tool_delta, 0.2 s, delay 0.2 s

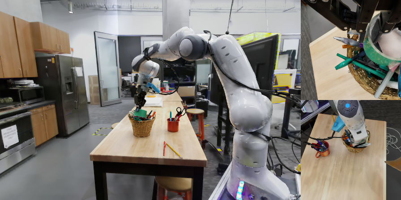R -82 245 982, -18 90 -40, 40 44 81, 18. Camera 419, 0 18 98, 100 1 0

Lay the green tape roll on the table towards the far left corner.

R499499504498501500482
